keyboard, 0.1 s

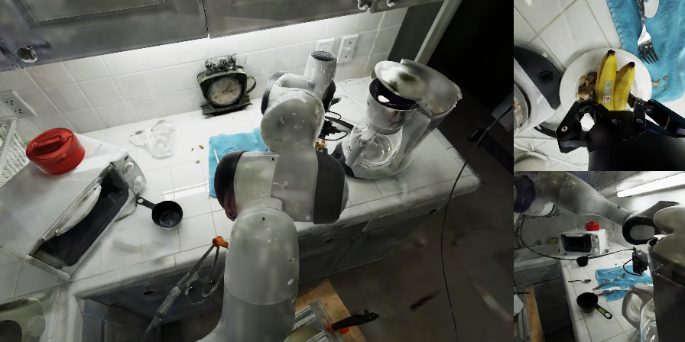R 166 790 678, -1 100 -1, -95 -1 30, 66. Camera 817, -1 83 56, 100 2 0

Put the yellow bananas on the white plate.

> x1
